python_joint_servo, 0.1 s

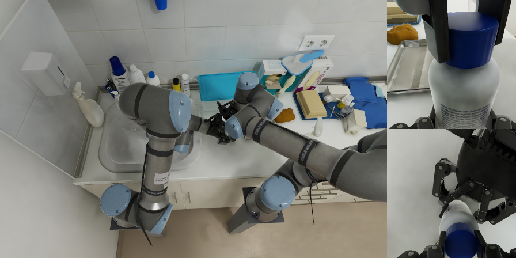R joints -53 -75 -131 -65 90 285, 348 -206 137, -1 0 -100, 93 38 -1, 37. L joints -111 -128 -128 13 33 59, 348 -211 38, -7 -87 -48, -100 9 -1, 54. Camera -195 12 1015, 52 -1 -85, -4 -100 -1
right.servo_j([-0.919, -1.302, -2.290, -1.131, 1.574, 4.972])
right.gripper.move(0.037)
left.servo_j([-1.935, -2.231, -2.240, 0.225, 0.570, 1.034])
left.gripper.move(0.054)

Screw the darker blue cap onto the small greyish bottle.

right.servo_j([-0.920, -1.300, -2.287, -1.130, 1.575, 4.970])
right.gripper.move(0.000)
left.servo_j([-1.935, -2.234, -2.240, 0.218, 0.576, 1.034])
left.gripper.move(0.021)
